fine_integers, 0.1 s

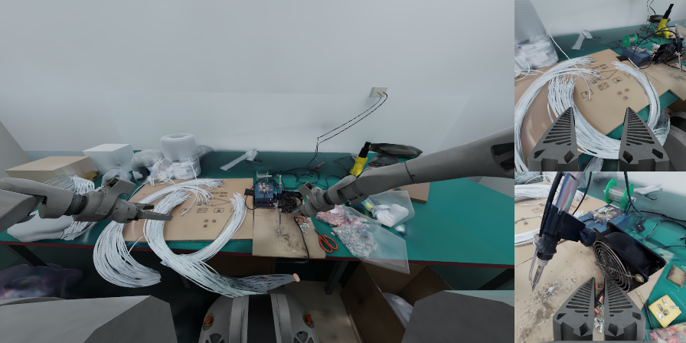R 429 -176 41, 47 39 -79, 68 -74 4, 20. L 333 420 144, 61 -36 -71, -50 -87 0, 119. Base. Camera -129 24 586, 88 -2 -47, -2 -100 1
42939,-17612,4090,-25999,-10298,-9078,2049,33274,41953,14374,26369,-7024,10917,11924,0,0,0

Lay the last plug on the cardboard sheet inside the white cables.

42848,-17538,3700,-26019,-10259,-9083,2140,33267,41945,14385,26368,-7025,10917,11924,0,-1,0
